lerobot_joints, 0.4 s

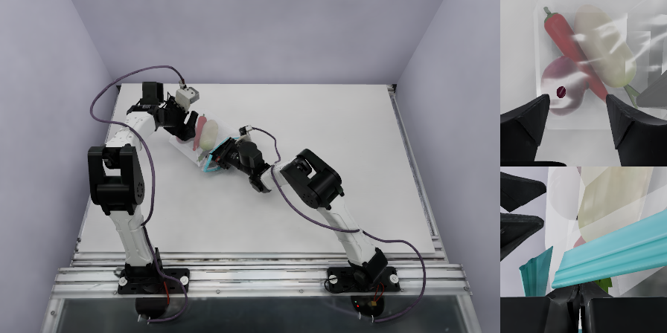R joints 44 142 81 54 -8 73, 418 174 51, 61 78 -14, 13 -27 -95, 0. L joints -1 113 87 -28 27 31, 485 240 104, 52 -46 -72, -65 -76 1, 65. Camera -170 29 967, 50 -1 -86, -1 -100 0
{"right_j1.pos": 43.6, "right_j2.pos": 142.3, "right_j3.pos": 80.6, "right_j4.pos": 54.2, "right_j5.pos": -7.9, "right_j6.pos": 73.2, "right_grip.pos": 0, "left_j1.pos": -0.7, "left_j2.pos": 113.2, "left_j3.pos": 87.2, "left_j4.pos": -27.8, "left_j5.pos": 26.6, "left_j6.pos": 30.8, "left_grip.pos": 72}

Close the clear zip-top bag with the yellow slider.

{"right_j1.pos": 44.3, "right_j2.pos": 145.9, "right_j3.pos": 86.2, "right_j4.pos": 52.1, "right_j5.pos": -5.6, "right_j6.pos": 72.0, "right_grip.pos": 0, "left_j1.pos": -0.8, "left_j2.pos": 113.3, "left_j3.pos": 86.6, "left_j4.pos": -28.2, "left_j5.pos": 26.3, "left_j6.pos": 30.3, "left_grip.pos": 73}
